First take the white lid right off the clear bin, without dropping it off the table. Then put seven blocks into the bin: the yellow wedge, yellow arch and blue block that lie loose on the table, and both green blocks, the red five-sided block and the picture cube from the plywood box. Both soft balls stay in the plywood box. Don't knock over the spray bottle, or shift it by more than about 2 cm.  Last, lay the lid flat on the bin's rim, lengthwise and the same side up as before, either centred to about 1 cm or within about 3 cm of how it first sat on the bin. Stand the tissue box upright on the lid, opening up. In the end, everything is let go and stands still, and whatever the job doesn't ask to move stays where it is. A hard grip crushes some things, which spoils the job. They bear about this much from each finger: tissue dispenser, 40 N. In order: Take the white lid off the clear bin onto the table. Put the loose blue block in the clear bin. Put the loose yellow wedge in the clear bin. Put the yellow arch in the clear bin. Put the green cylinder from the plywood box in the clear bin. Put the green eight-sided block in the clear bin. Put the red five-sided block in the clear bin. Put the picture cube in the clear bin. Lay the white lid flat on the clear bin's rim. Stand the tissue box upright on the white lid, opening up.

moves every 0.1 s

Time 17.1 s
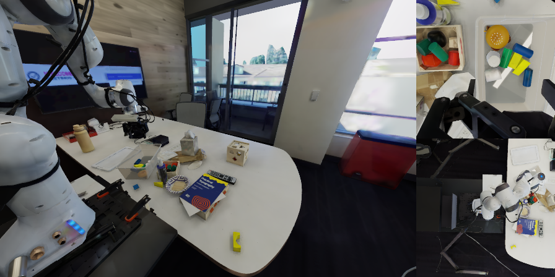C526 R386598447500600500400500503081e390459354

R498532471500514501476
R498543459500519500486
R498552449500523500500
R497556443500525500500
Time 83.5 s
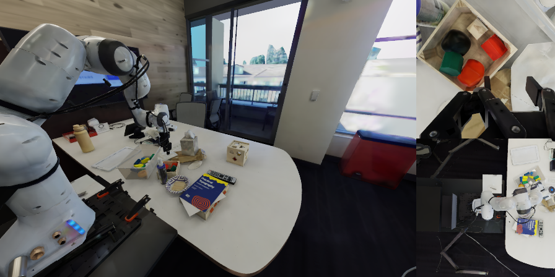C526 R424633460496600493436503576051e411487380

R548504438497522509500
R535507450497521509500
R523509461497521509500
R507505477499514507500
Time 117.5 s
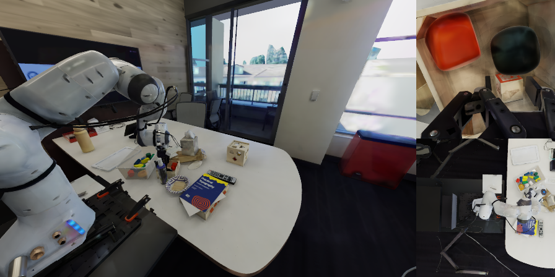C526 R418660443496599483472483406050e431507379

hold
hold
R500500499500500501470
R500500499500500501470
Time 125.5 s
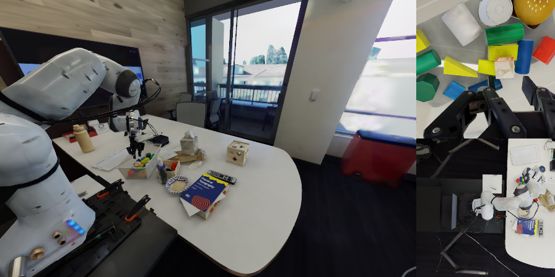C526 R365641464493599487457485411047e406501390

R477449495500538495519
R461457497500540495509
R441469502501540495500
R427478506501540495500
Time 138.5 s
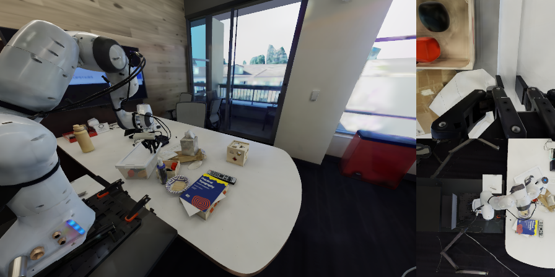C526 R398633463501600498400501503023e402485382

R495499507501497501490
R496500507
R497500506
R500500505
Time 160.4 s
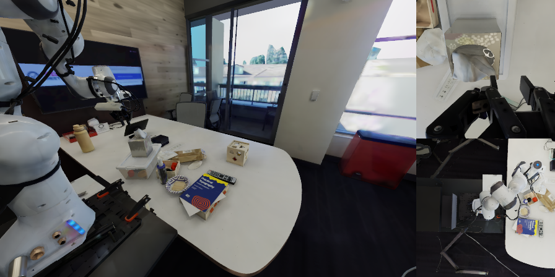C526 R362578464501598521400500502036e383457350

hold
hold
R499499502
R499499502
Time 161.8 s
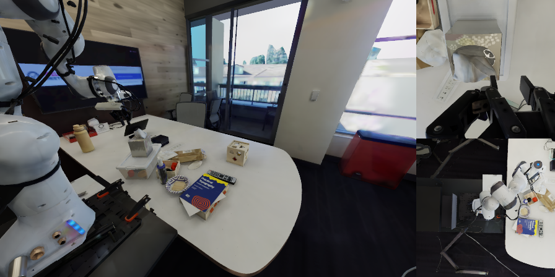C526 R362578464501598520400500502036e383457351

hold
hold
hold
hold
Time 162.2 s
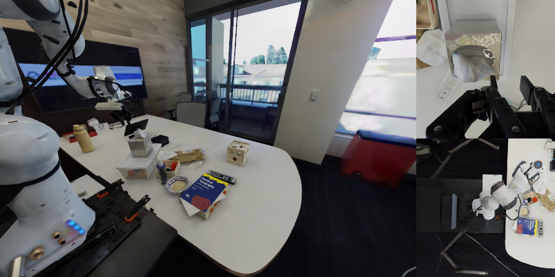C526 R362578464501598520400500502036e384457351

hold
hold
hold
hold
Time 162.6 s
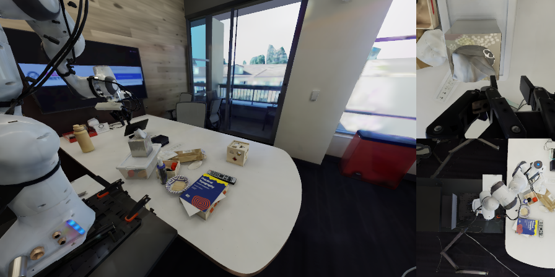C526 R362578464501598520400500502036e384457351

hold
hold
hold
hold
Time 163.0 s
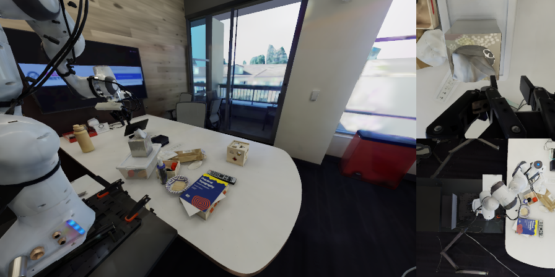C526 R362578464501598520400500502036e384457351

done
